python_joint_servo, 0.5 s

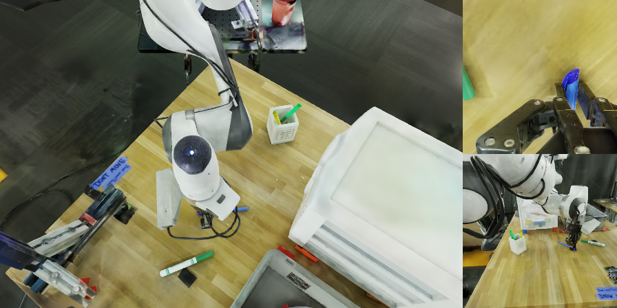R joints -20 72 31 -59 -35 123 -87, 769 -24 14, 0 0 -100, -99 -11 0, 16. Camera 1053 33 906, -46 1 -89, 0 100 1
arm.servo_j([-0.352, 1.256, 0.547, -1.021, -0.609, 2.142, -1.518])
arm.gripper.move(0.016)

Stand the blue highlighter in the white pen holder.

arm.servo_j([-0.344, 0.898, 0.508, -1.452, -0.803, 2.241, -1.292])
arm.gripper.move(0.000)
